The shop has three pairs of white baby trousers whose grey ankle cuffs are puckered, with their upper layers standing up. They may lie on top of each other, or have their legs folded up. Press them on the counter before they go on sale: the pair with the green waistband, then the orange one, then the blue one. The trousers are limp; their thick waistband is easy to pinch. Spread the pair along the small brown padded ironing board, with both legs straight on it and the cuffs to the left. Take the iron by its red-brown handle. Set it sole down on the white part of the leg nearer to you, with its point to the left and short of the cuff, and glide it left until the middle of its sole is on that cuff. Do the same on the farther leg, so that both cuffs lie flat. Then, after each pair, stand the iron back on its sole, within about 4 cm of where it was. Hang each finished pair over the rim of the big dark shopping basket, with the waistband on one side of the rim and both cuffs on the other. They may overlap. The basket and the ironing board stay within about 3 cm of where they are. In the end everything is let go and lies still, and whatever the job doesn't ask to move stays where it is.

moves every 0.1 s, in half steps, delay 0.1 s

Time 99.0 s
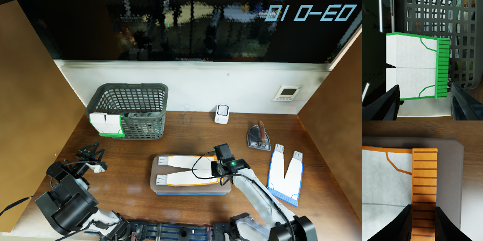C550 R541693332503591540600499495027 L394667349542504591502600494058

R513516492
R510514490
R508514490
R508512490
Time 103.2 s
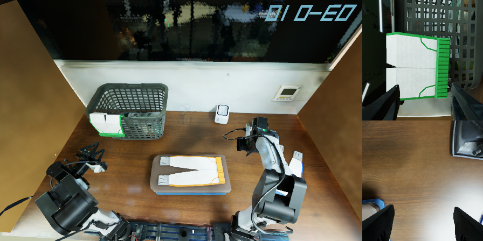C550 R581684357509593536598498480069 L394667349542504591502600494058

R567478572510502498500
R567480570508502499500
R567482568508502499500
R568482567508504499500
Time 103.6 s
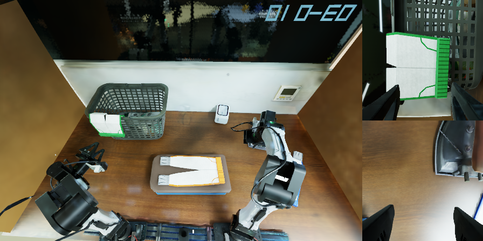C550 R592683367511592537597498477069 L394667349542504591502600494058

R570482567508504499500
R571482569508504499500
R568486567508502499500
R562488562506500499500
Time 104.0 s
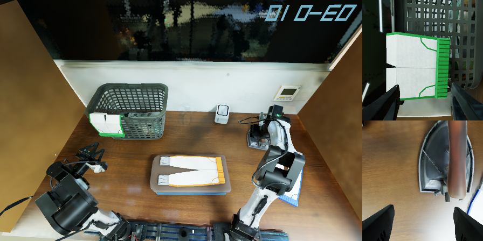C550 R604683376512592537596498473069 L394667349542504591502600494058

R547488551506498499500
R540488544508498499500
R533488539508496499500
R530490535506498499500
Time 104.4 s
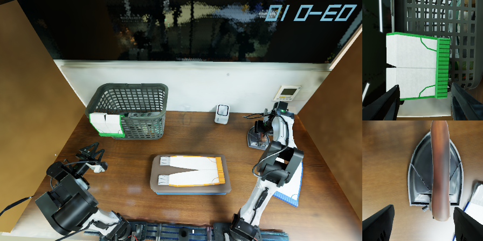C550 R611684382512592537596498472069 L394667349542504591502600494058

R528492532506498499500
R523492528506498499500
R519490525506498499500
R519490525506498499500
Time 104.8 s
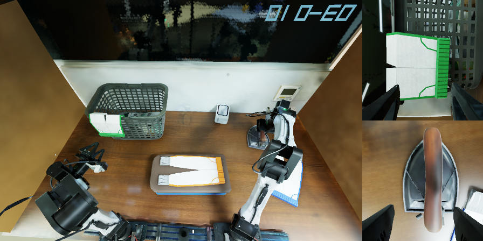C550 R615685385512592537596498473069 L394667349542504591502600494058

R519490525506498499500
R521492525506498499500
R518492521506498499500
R511492516506498499500
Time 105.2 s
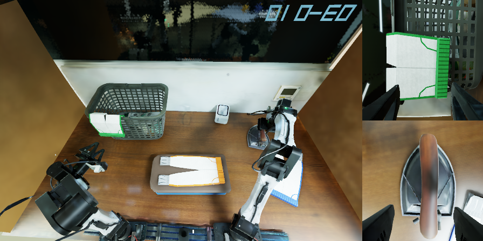C550 R617685387512592537596499473069 L394667349542504591502600494058

R507490515506498499500
R506490513506498499500
R506490513506498499500
R506490513
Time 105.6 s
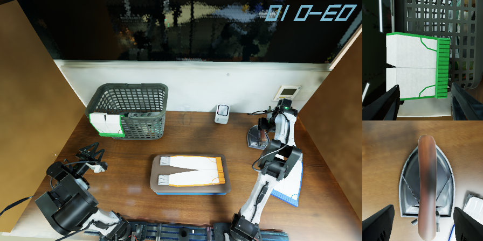C550 R617685387512592537596499473069 L394667349542504591502600494058

R504492511
R503496508
R501498504
hold
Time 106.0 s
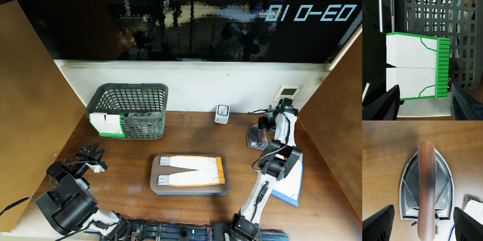C550 R618684388512591539596499474069 L394667349542504591502600494058

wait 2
R506522509
R509546517
R507564517
R501574508492500503500
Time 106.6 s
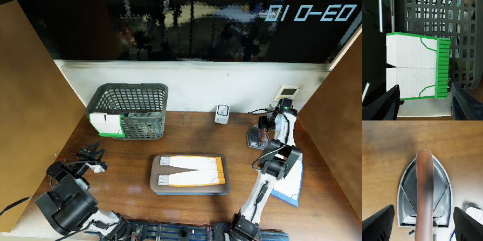C550 R620685392513590542596498474069 L394667349542504591502600494058

R496570501491500506500
R493554495493500505500
R493548495492500503500
R493544495492500503500
